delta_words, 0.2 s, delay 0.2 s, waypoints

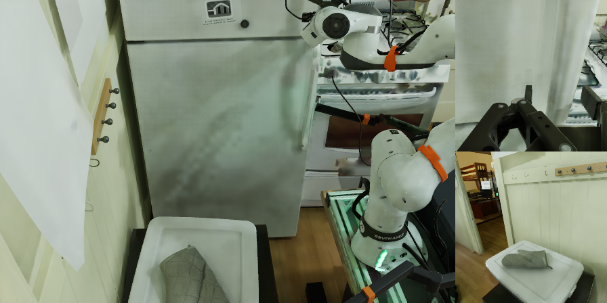R 316 653 1463, 7 34 94, 100 0 -7, 62. Camera 1460, 0 65 76, 100 0 0

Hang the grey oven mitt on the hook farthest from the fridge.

R left 2 near 38 tipaway 0 close 1
